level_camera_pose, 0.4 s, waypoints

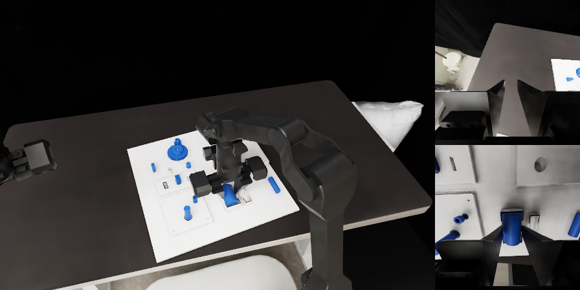R 26 671 468, 1 100 -1, 95 -1 32, 30. L -428 507 404, -25 81 53, 90 -1 44, 22. Camera 708, 0 72 69, 100 0 0
R507668367501600499595499532030 L393627351475581553590499544022

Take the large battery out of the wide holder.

R507658367501600499595499532023
